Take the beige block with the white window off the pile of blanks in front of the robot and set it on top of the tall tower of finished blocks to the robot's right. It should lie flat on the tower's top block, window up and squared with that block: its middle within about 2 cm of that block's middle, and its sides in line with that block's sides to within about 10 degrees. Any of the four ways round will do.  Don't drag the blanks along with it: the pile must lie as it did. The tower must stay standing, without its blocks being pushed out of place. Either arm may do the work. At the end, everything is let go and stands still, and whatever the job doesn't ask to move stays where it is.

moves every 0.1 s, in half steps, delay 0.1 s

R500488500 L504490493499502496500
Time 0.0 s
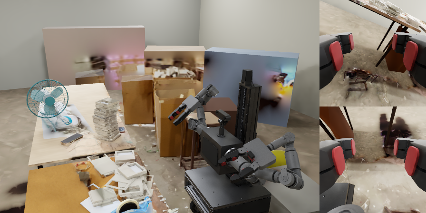C520 R532749846426563477470501595106e610728917 L598732615410536474462468587106e693740597 E500499

R500476500 L507486483499504491500
R500470500 L507482479499504489500
R500472500e533488481 L507482479499504489500
R498472499e540490479 L509484480499504489500
R500470500 L509484480499506489500
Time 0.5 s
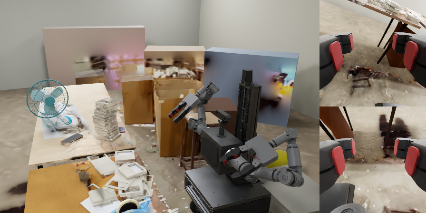C520 R532742846426563477471501596106e613725914 L599727612412542478465473590106e693736598 E500499

R500478500 L505488483501504492500
R500478500 L505488483501502492500
R500474500e526488479 L508486482499504491500
R500472500e531488476 L509484480499504489500
R500470500 L509484480499504489500
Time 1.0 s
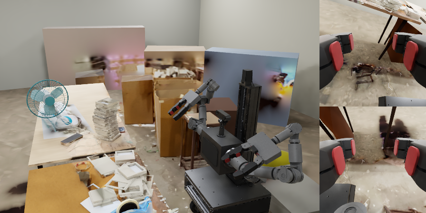C520 R532736846426563477471501596106e617721910 L601722608414548482468477592106e693731601 E500499

R498470499 L508484482499504489500
R499472502 L508484482499504489500
R500480500 L507490485499502491500
R500478500 L507490483499502491500
R500474500e510484482 L508486482499504489500e502464532
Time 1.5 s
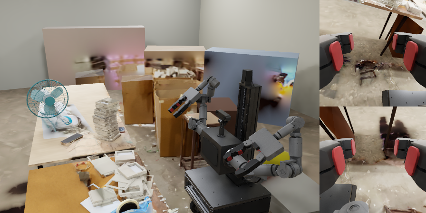C520 R532729845426563476470501595106e619717906 L603717605417554485471481594106e692723606 E500499

R498472499e509484480 L508484482500504487500e500458538
R500472500 L510482482499504489500
R499472502 L510482482499506489500
R499472502 L510486482499504489500
R500478500 L507492485501502492500
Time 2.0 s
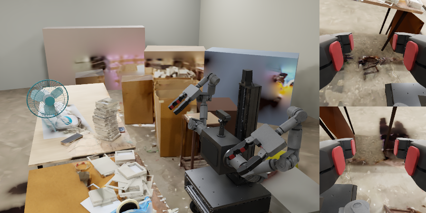C520 R532722845426563476470501595106e620712901 L605711601421560489475485596106e689711615 E500499

R498478499 L507490485501504490500
R497474501 L509486484499504489500e451434562
R499472502 L509486484497504489500e407414586
R500472500 L509484484499504489500
R500472500 L507488485500504485500e457432524
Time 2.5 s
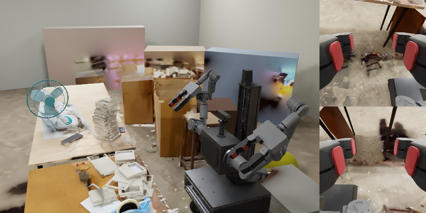C520 R532715845426563476470501595106e619707897 L607707596425566491478488597106e677696627 E500499

R499468502 L509478484500506487500e487438508
R499474502 L508484488501504490500e501446498
R500474500 L510484489502504488500e503448497
R500470500 L508480488501506490500
R500468500 L509478486502506488500
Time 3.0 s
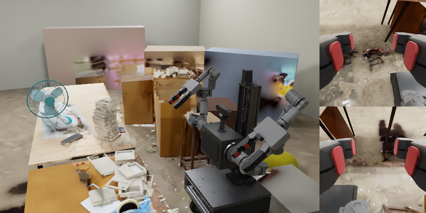C520 R532709845426563477470500596106e620699900 L608702592430572493481491598106e671682629 E500499

R499468502 L511478485500506487500
R499466502 L511478485500508487500
R498466499 L511478485502508488500
R498476499 L507482490504504489500
R500476500 L507482490504504489500
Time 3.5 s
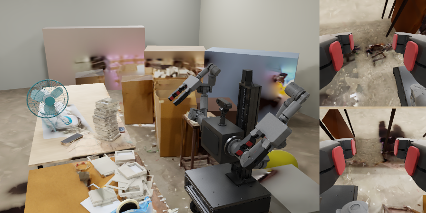C520 R531702845426563477470500596106e620690903 L610697588436577495486495599106e668669627 E500499

R500470500 L511480487502506488500
R500466500 L511478485500506487500
R500466500 L511478485500506487500
R500466500 L511478485502506488500
R500468500 L511478485502506488500
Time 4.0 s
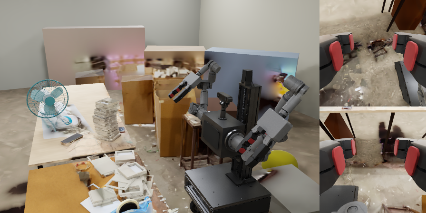C520 R532695845426563477470500596106e620682907 L612692585442581497491497600106e665657624 E500499

R500476500 L507482490501506490500
R498474499 L507482490503506490500
R498470499 L511480487501504490500
R500468500 L511478485500504487500e483446494
R500468500 L511478487500506487500e478446495
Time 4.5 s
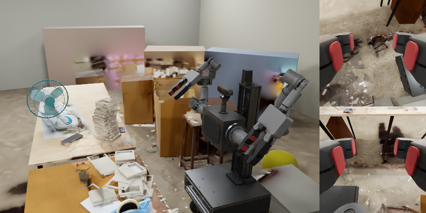C520 R532688846426563477470500596106e620674909 L614686581449586499496499600106e663646621 E500499

R500466500 L511478487502506488500
R500466500 L511478487501506490500
R500474500 L509484490501504492500
R498476499 L509484490501504490500
R498472499 L511482487499504489500
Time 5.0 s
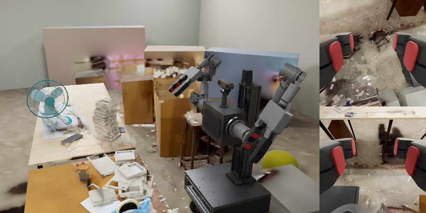C520 R532681846426563477471500596106e620665911 L615681577456590500501500600106e658635619 E500499

R501466498 L511478485500506487500
R501468498 L511478487500506487500
R500468500 L511478487501506490500e501450492
R500466500 L511478487501504490500e504450493
R500474500 L509484490501502492500e507460498
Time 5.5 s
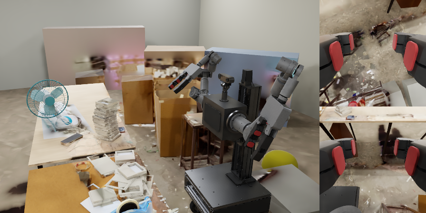C520 R532674846426563477471501596106e620657913 L617676573463593501507502600106e655624616 E500499

R498474499 L509484490501504492500e507460498
R498472499 L510480489499506489500
R501468498 L511478487500506487500
R501468498 L511478487499504489500e498454493
R500466500 L513478487499504489500e498456493
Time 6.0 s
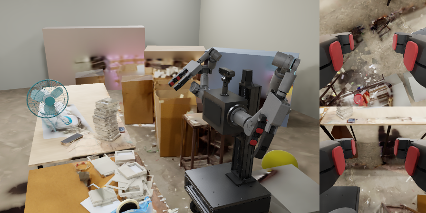C520 R532668846426563477471501596106e620649915 L618671570471596501512502599106e653614614 E500499

R500468500 L513476487499506489500
R501474498 L509482490501504492500
R499474497 L509484490501504492500
R498474499 L511484491502504488500
R500468500 L512478489500504487500
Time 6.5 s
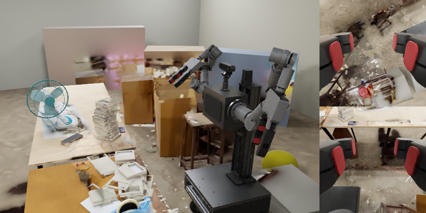C520 R532661846426563477471501596106e619642916 L621667566479598501517502598106e648606612 E500499

R501466498 L513478487499504489500
R501468498 L511478487499506489500
R500468500 L511476487499506489500
R498476499e511478499 L509482490501504492500
R499474497e511478497 L511484491501502492500
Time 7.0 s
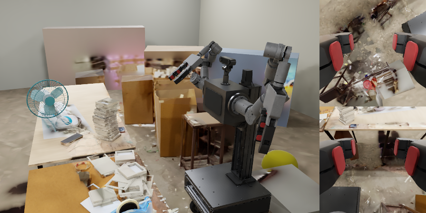C520 R532654846426563477471501596106e619633917 L622661562486599501523503597106e645597610 E500499

R501470498 L512482489499504489500e477472495
R500468500 L511478487499506489500e477466495
R500468500 L511478487499506489500
R501468498 L513476487499504489500
R499468497 L513476487500504487500
